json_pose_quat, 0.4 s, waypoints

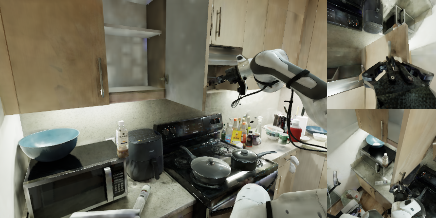R 387 -143 705, 79 48 -38, -52 86 0, 13. Camera -261 488 780, 84 -50 -22, -51 -86 0
{"arm": {"position": [0.387, -0.143, 0.705], "rotation": [0.537, -0.221, 0.800, 0.151], "gripper": 0.013}}

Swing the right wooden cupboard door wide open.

{"arm": {"position": [0.385, -0.144, 0.705], "rotation": [0.534, -0.238, 0.795, 0.162], "gripper": 0.030}}
